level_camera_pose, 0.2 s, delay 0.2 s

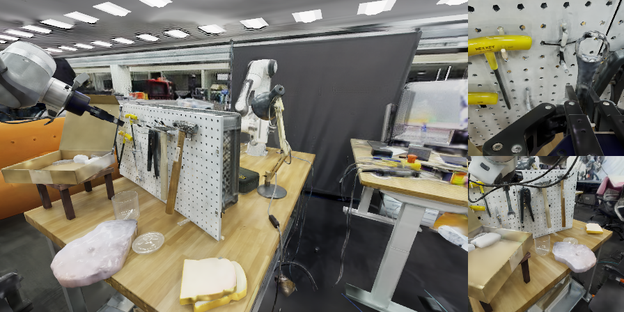R -447 118 766, 68 51 52, 63 -4 -78, 14. Camera 464, 1 30 95, 100 -3 0
R388530442568551552563496422014

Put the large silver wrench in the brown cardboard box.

R383531437556575534551501414000
